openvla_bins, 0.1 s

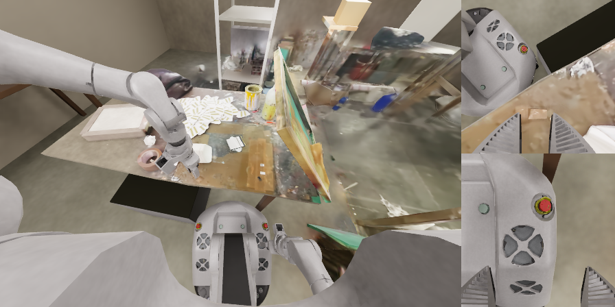R 241 541 772, -2 54 84, 100 1 1, 119. L -176 94 615, -1 57 82, -76 -54 37, 39. Base. Head 0 55. Camera 609, 1 -57 -82

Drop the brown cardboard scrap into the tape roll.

128 128 128 128 128 128 252 128 127 129 129 128 128 82 128 128 128 128 128
